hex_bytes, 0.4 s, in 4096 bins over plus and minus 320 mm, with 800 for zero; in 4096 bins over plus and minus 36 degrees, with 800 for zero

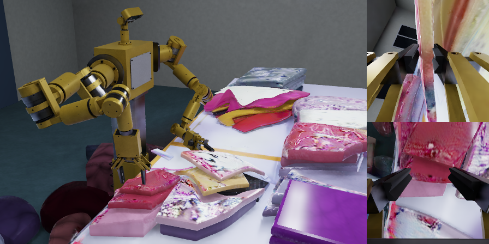R -184 696 1264, 4 97 24, 99 -1 -12, 69. L 131 783 1704, 47 0 -88, -24 96 -13, 22. Camera 877, 0 34 94, 100 0 0

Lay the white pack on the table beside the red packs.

8008008008008008003A181C7BC800800800800FFF
